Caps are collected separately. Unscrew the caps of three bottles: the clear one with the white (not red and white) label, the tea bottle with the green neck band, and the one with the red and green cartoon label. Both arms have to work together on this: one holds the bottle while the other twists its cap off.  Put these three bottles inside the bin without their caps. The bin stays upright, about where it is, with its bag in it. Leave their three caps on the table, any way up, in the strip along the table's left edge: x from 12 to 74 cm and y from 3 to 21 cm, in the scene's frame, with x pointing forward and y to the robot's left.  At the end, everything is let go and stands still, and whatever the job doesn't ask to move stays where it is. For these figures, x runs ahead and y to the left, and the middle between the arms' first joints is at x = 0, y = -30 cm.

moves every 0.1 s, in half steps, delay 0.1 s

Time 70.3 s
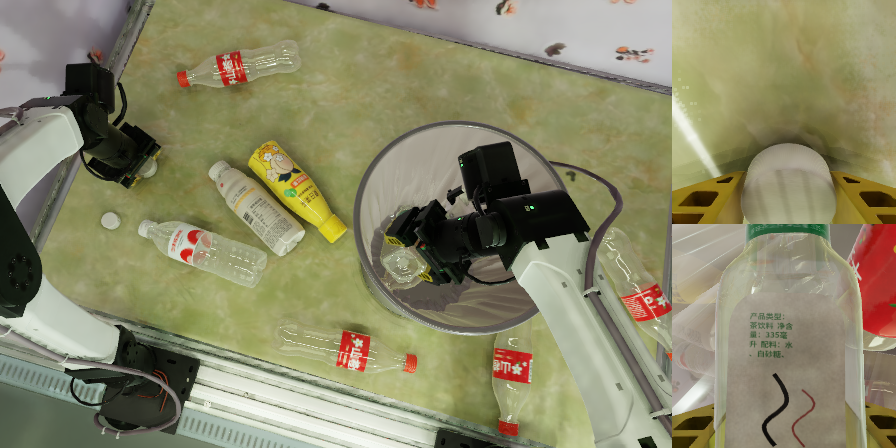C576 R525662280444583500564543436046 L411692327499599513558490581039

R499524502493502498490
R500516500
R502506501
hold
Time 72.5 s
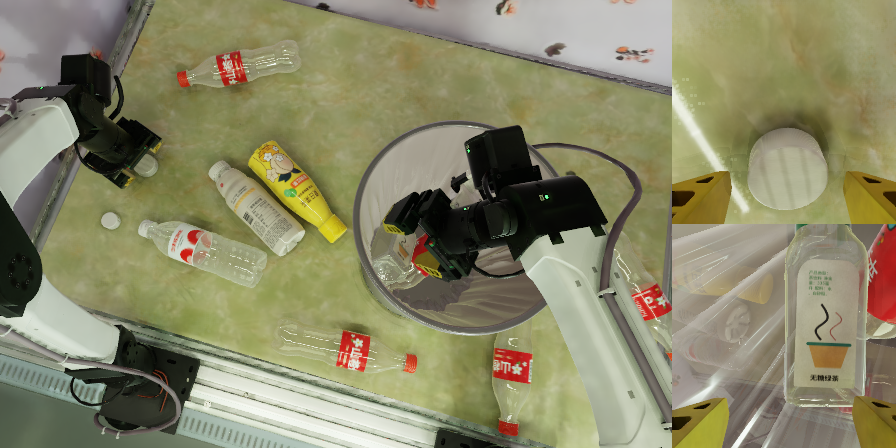C576 R525653282445584502568546442063 L411688328499599511558492581056

R510412506543472496500 L535424498497506490510
R507410510549470497500 L545426498496508487510
R503410512551468496500 L557440488491510484505
R502410514551468496500 L563452480486510481500
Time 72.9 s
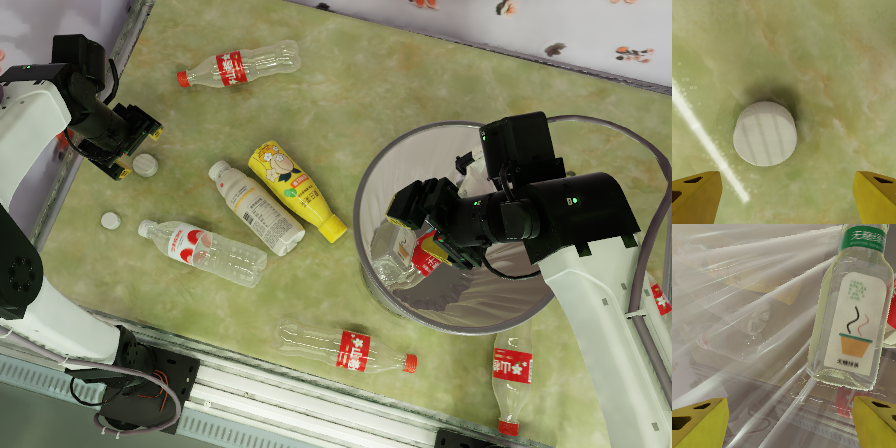C576 R526644285445583511574554459063 L415680329503600509560491579065

R499410517553468495500 L562460478484510480500
R496412516553466495500 L563468480482508480500
R493412512555466495500 L562480478480508481500
R493410512555466495500 L564486476476508480500
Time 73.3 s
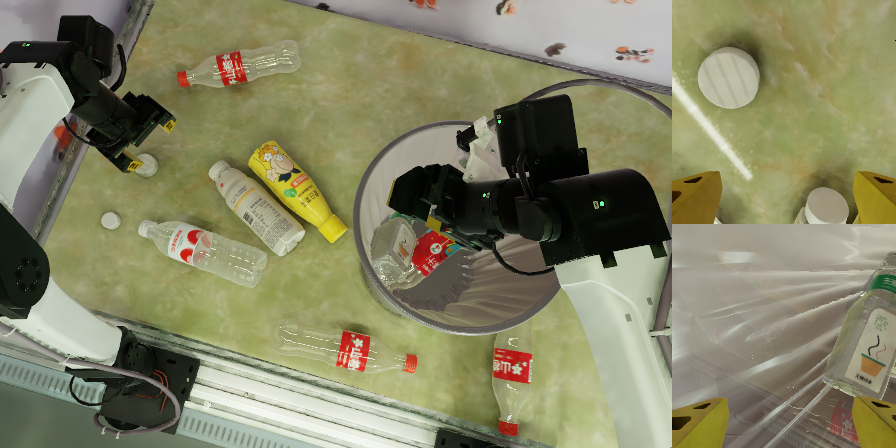C576 R525635289445581520579559481063 L424673329512599505564488576066

R492406515557466496500 L564486476476508480500
R493402521560466498500 L562484478478508479500
R496420514549474498500 L546488479483506484500
R494424514548474499500 L542490478484504486500
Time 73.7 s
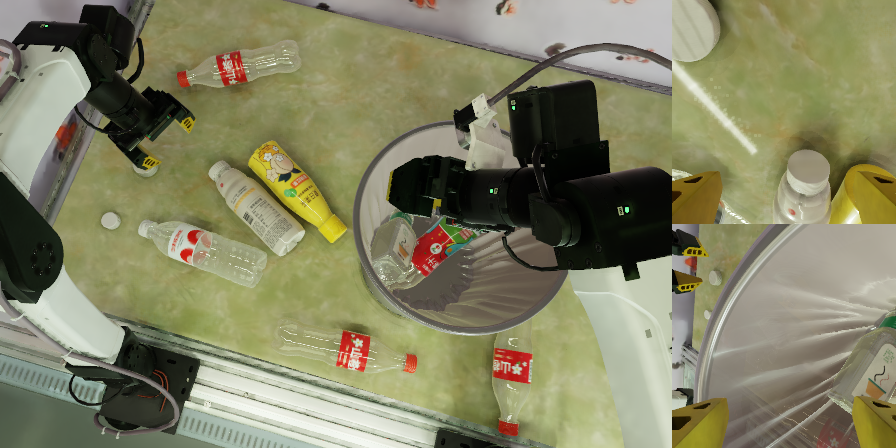C576 R524626292443577528581558504063 L433671329521598496567489573066

R493428512546476500500 L538492479484504488500
R492420515546476501500 L539492485484504488500
R493430512540480501500 L531494485487504489500
R492434508536482502530 L527494484487502491500
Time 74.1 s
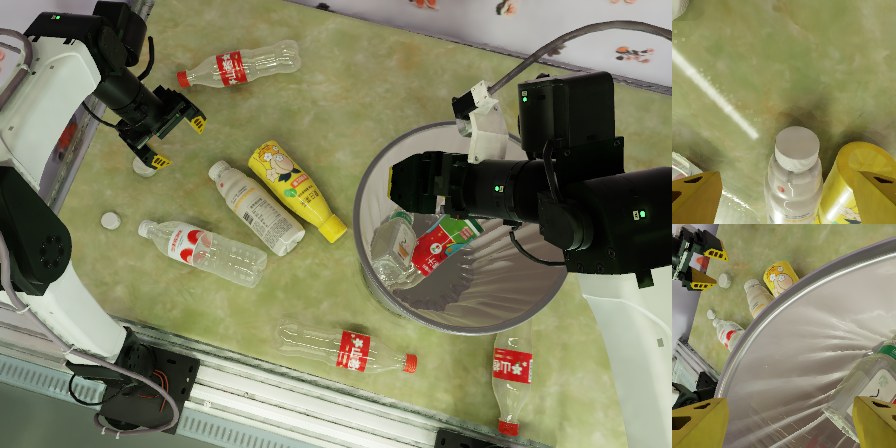C576 R523622294442575533581555519063 L438670328525596491568489572066

R492440508532484503530 L522494483490502493500
R492440508532484503515 L525494485490502493500
R490440509533484505500 L525494487490504493500
R490442509533484505500 L523496487490502493500
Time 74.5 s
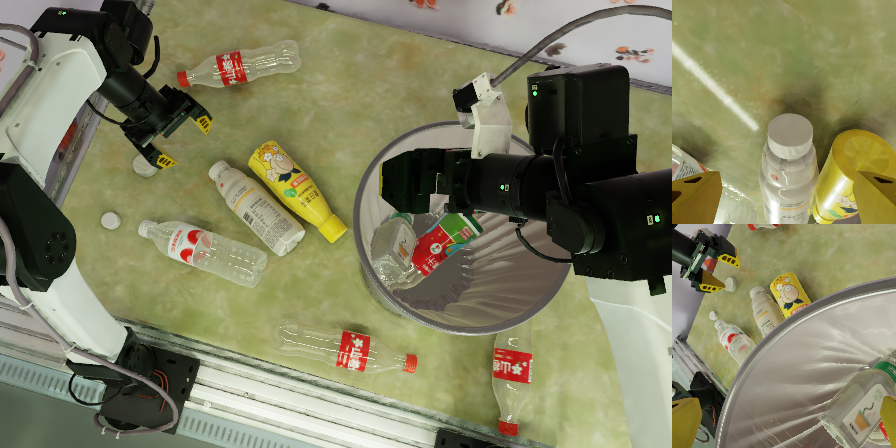C576 R523618296442573536581552527092 L440669327528595488569489571066

R490442509531484506500 L523496487490502493500
R491444507527486507500 L517496485490502493500
R491448505525488507500 L513498486490502494500
R493456504521490507500 L509498487493500496500
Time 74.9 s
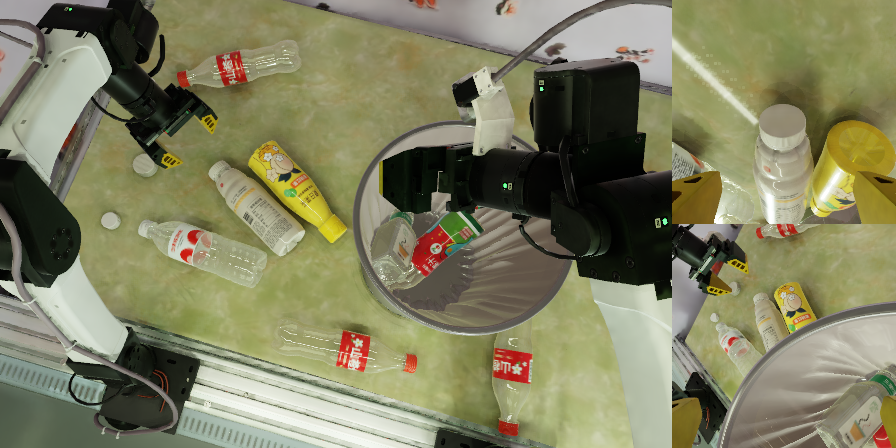C576 R523616297441571538580550533092 L443669327530594486569489571066

R492460502519490507500 L507500488493502498500
R494462502517492508500 L507498490495502497500
R494462502517492508500 L507498490495502497500
R496464501514494506500 L507500490
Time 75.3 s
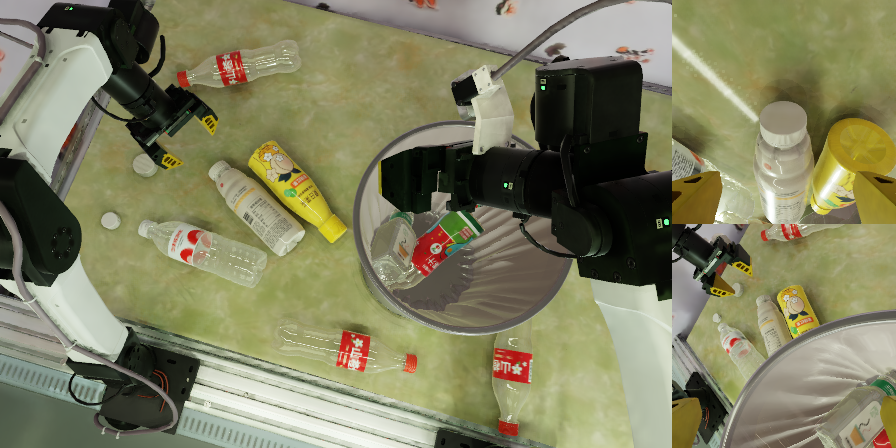C576 R522615297439570538579549536092 L443669327530594485569489571066

R498468499512496505500 L504500493
R499476496509498502500 L503500497
R501486496
R503492495
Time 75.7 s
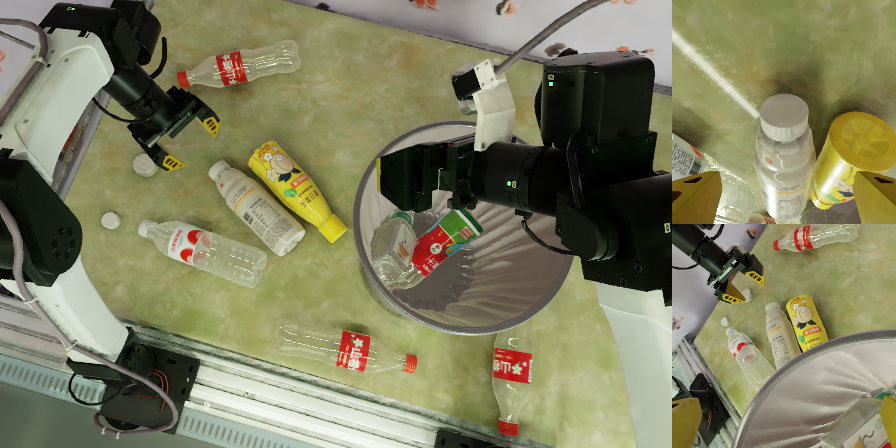C576 R521611297437566540577549540092 L444668326531593483570490571066

R501496498
hold
hold
hold
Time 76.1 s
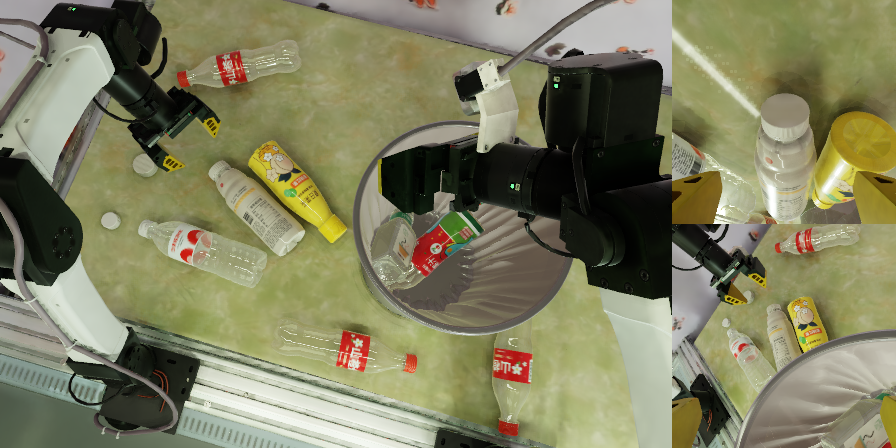C576 R521610297437566541577549541092 L444668326531593483570490571066

L507522496
L514546490
L519568486
L520572488
L517558501506496498500
L514548506508494500500
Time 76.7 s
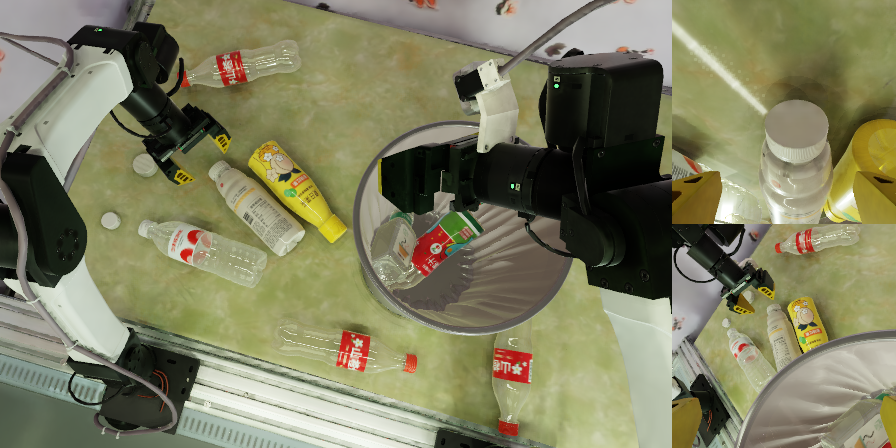C576 R521610297437566541577549541092 L446677322530593479572492569066

L512544507506492500500
L509542504504492501500
L507536504502492501500
L505530503502492499500
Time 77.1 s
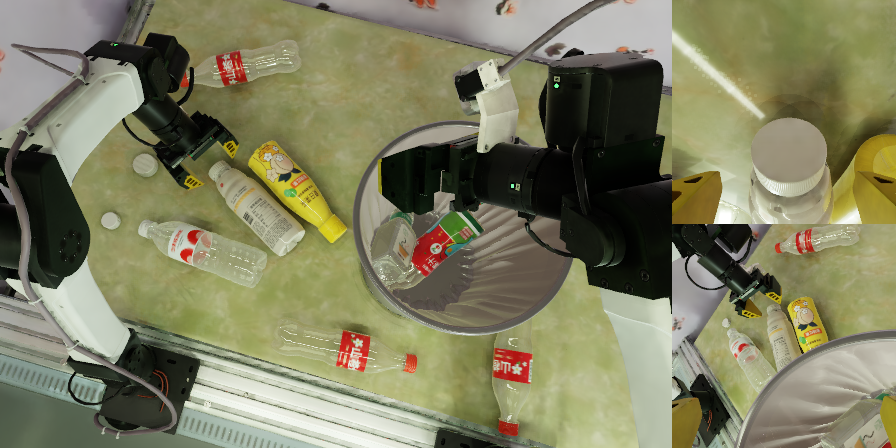C576 R521610297437566541577549541092 L448681322531593481572490568066

L504532499500492500500
L505532496500492500500
L505534496500494500500
L505532496500494500500
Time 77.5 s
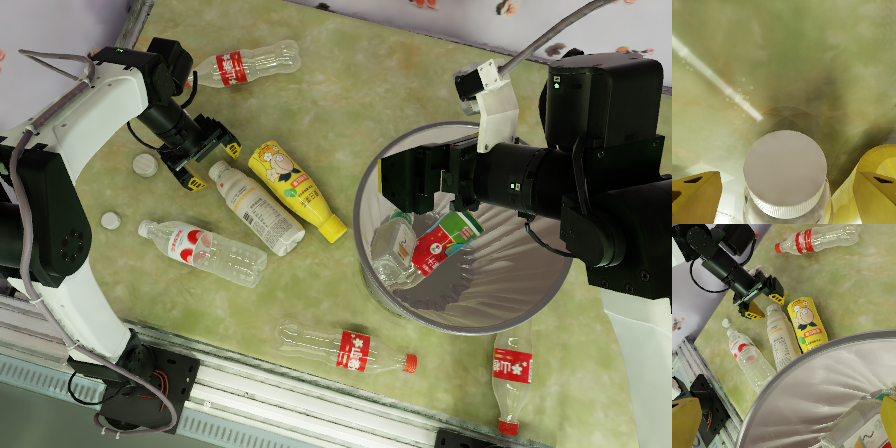C576 R521610297437566541577549541092 L449684322531593482572489569066

L503528497500494500500
L501522498499492502500
L501518498499492502500
L499518498498492501500
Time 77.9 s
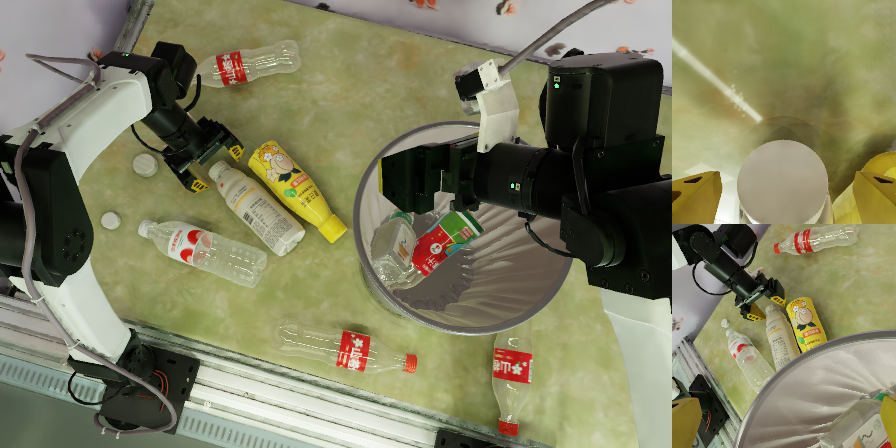C576 R521610297437566541577548541092 L450686322531593482572489568066

L498516499498494501500
L498516499498494501500
L497514497499494502500
L498508499
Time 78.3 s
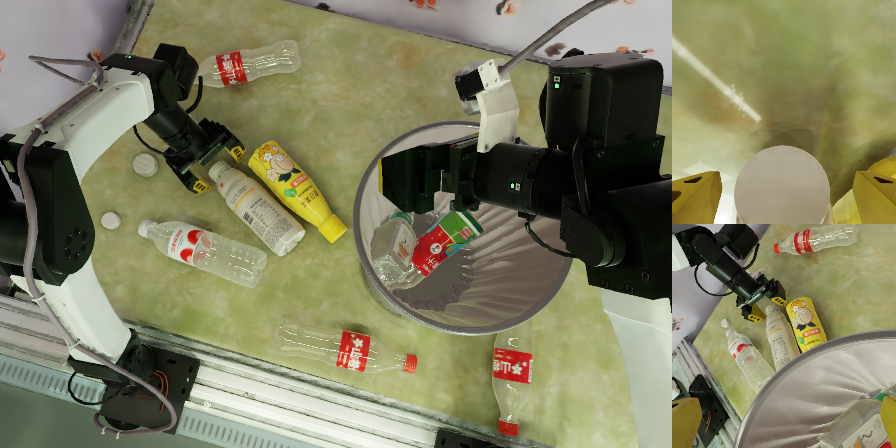C576 R521610297437566541577548541092 L450687322531593482571490569066

L498504501
hold
hold
hold
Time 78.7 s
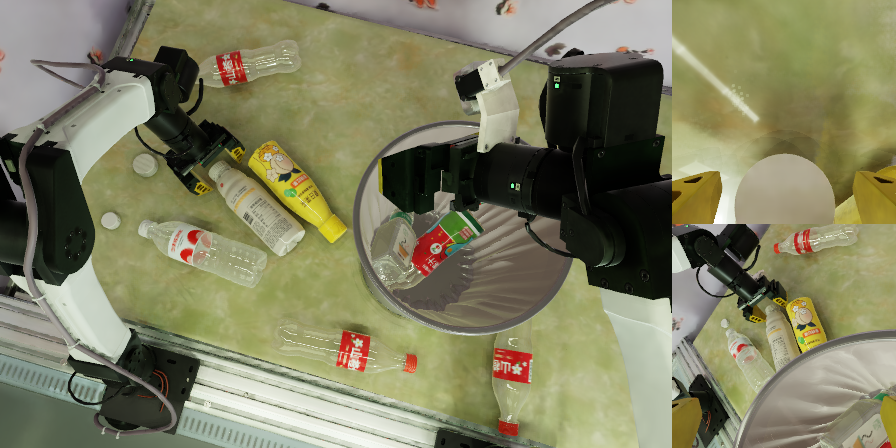C576 R521610297437566541577548541092 L450688322531593482570490571066

hold
hold
L498498499500500500460
L498498499500500500460
L498498499500500500468
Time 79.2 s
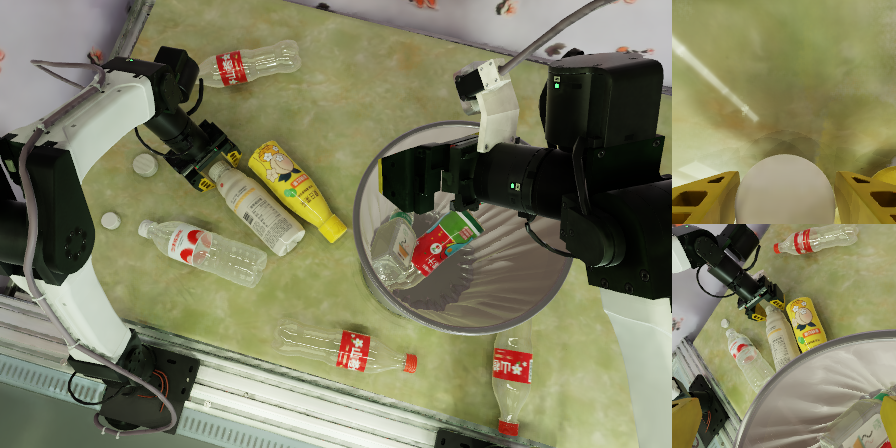C576 R521610297437566541577548541092 L450688322531593482570490571042

L499498498500502500478
L499498498500502500478
L499498498500502500478
R499490504506494500500 L497472497497500497490
R498482509515490500500 L496448493494500493490
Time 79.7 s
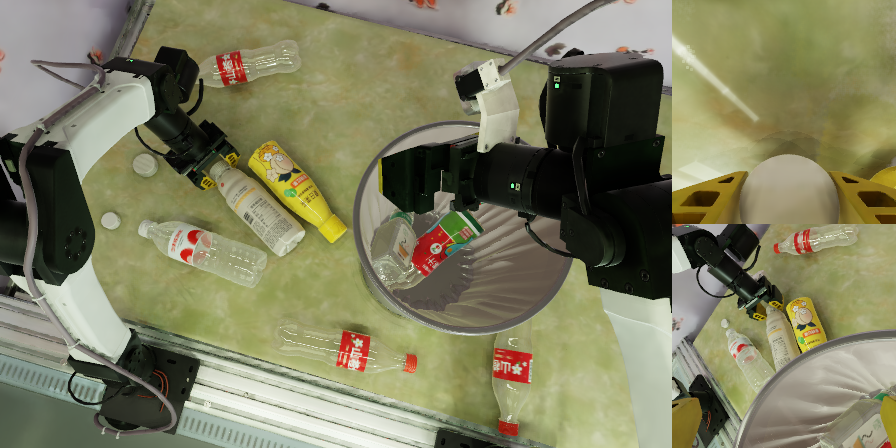C576 R521610297437566541577548541092 L450688322531593482570490571038

R495474512520486498500 L496418493493502490490
R492474515525482499500 L499392498496502485490
R490472517527480499500 L498384501497502482490
R490470522529478500500 L507380502507502481490
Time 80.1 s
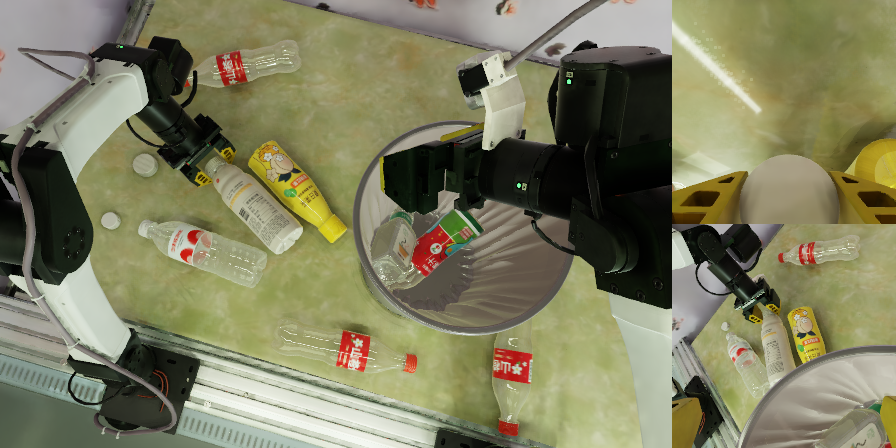C576 R521606297436563544576544547092 L449681322533592479570491571038

R489466526531478500500 L517376508519504478490
R487470529532478501500 L524376512525504478490
R486474531532476501500 L529374523535506478490
R485476533533474499500 L531376529539506476490
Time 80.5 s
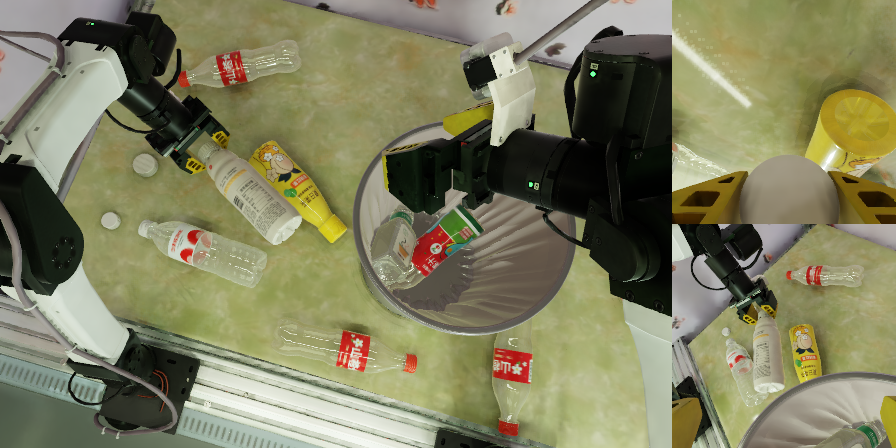C576 R521600298434558547573536558092 L451668323539591484569483570038

R484476532531476500500 L530392525536506479490
R483476530531476500500 L533390530540506478490
R485478529529476500500 L535386536544506479490
R487482529525480501500 L533394536542506480490
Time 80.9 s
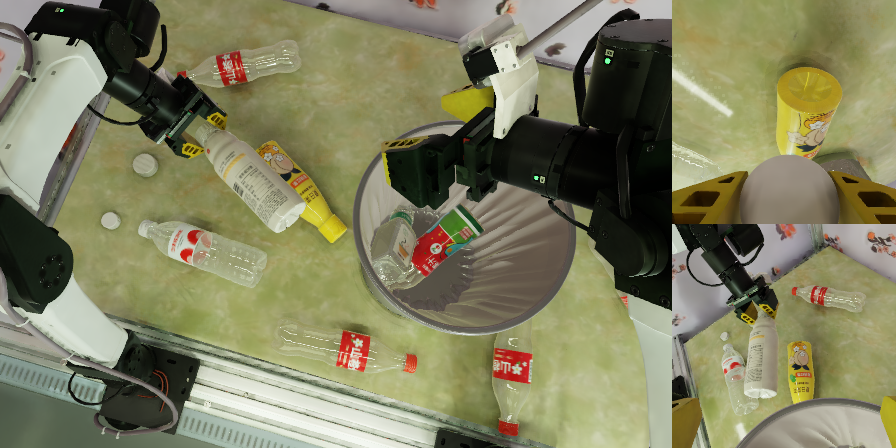C576 R520596301431553549568526568092 L453657327545589495567470567038

R489492526519484501500 L537386542550508478490
R489502520511488503500 L542380544554508477490
R491504519509490502500 L538388539550508480490
R491506519507490502500 L539378543552508479490
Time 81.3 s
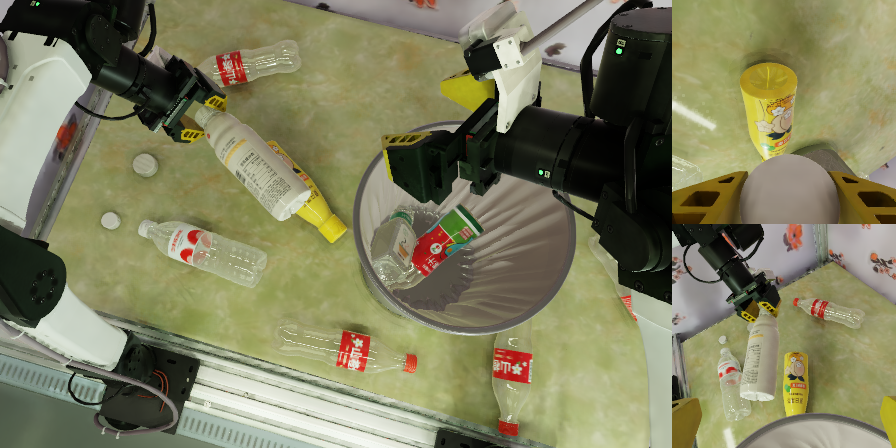C576 R519593302429550550566521573092 L456648330550586507566457561038

R493508519505492503500 L542370544556508478490
R493508519505492503500 L537380542552508479490
R494508516503494503500 L539370537554508478490
R496506509 L539362537556508476490
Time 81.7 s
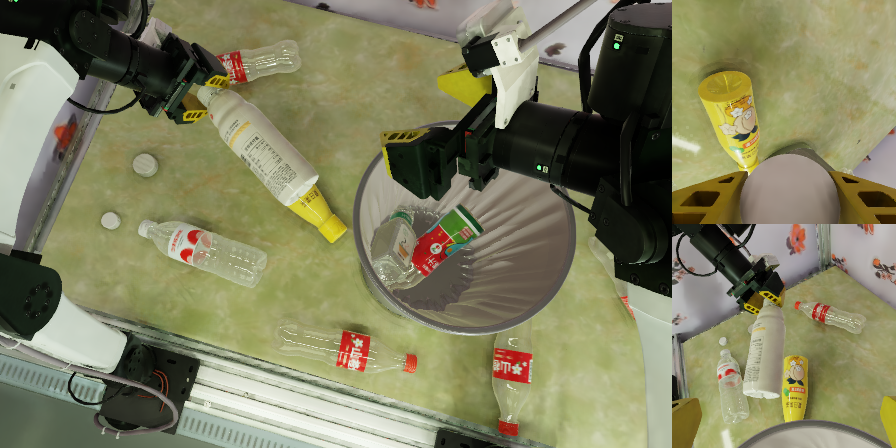C576 R519593303428548549564520574092 L459639334554582519565444552038

R497504503 L538368533554508477490
R498506501 L540358530556510476490
R500508500 L542350530557510475490
R500510500 L541356526556510478490
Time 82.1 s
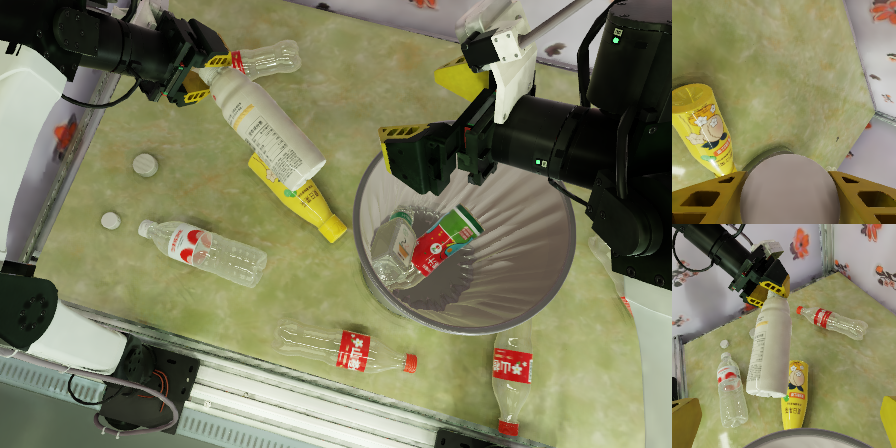C576 R518593304426547549562519576092 L463629338560575530563434541038

R502508499 L543350519558512477490
R502506499 L546344514559514475490
L538362510550512480490
L533370507548510480490
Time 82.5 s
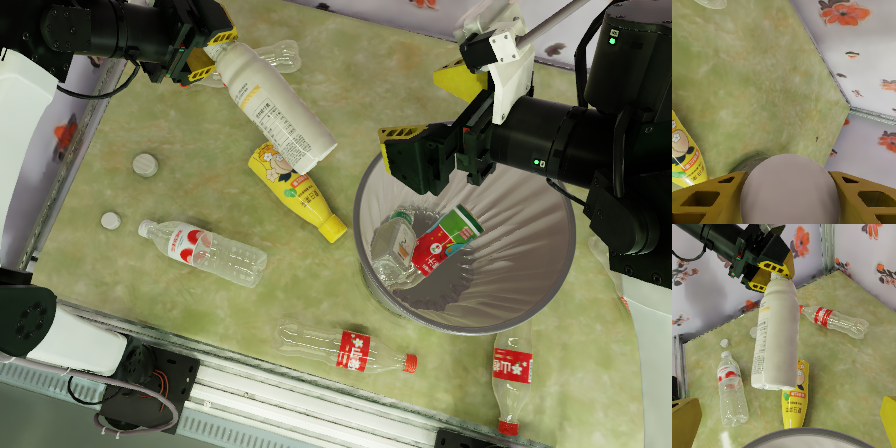C576 R518594304426547548562520576092 L467619340565566538560425528038

L536362502550512480490
L545348498556514478490
L538358495550514480490
L533360493550512480490
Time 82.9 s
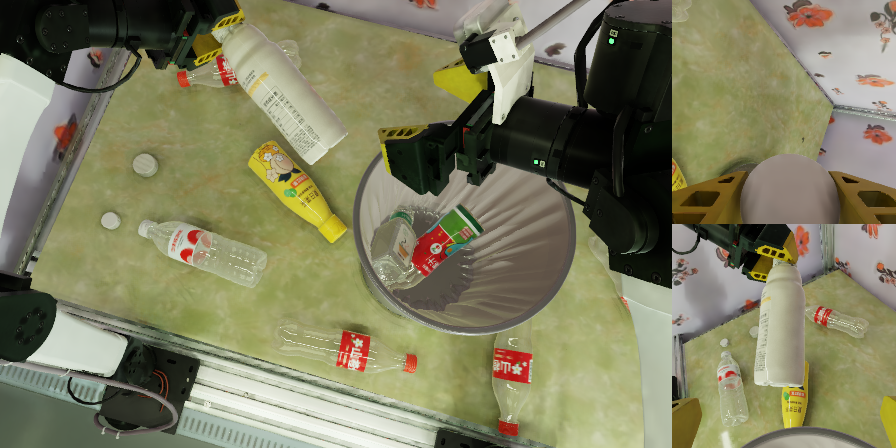C576 R518594304426547548562520576092 L472611341569559542558420517038

L538356489552514479490
L548352484554518478490
L550350480556520478490
L538362481550516480490
